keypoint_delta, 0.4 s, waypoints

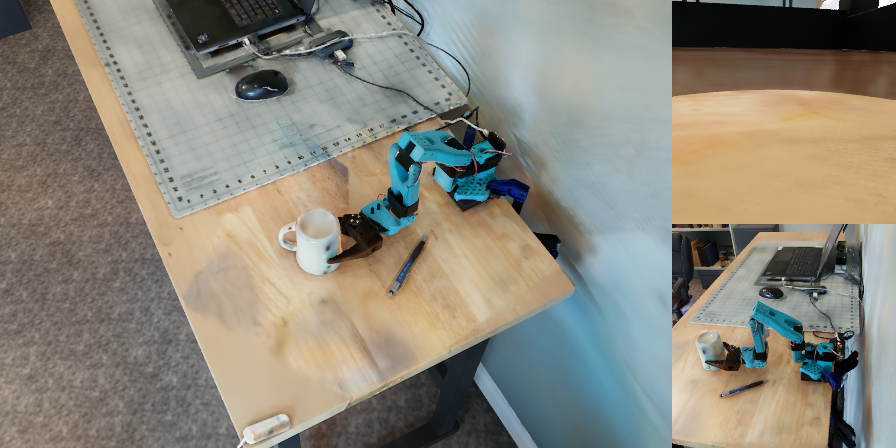R -16 983 627, -81 1 -59, 59 2 -81, 73. Camera 1024, 0 82 57, 100 0 0

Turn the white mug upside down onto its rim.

R500500500520501471479500528
